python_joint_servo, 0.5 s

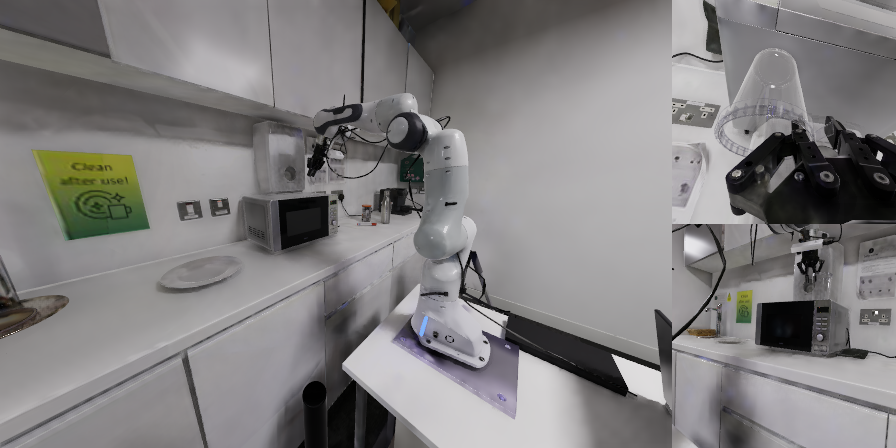R joints -7 8 -1 -82 13 118 -25, 709 -60 368, 47 12 -87, -23 97 1, 31. Camera -139 627 353, 67 -70 -24, -72 -69 0
arm.servo_j([-0.127, 0.142, -0.022, -1.440, 0.226, 2.052, -0.441])
arm.gripper.move(0.031)

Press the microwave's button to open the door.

arm.servo_j([-0.126, 0.133, -0.023, -1.448, 0.224, 2.071, -0.435])
arm.gripper.move(0.030)
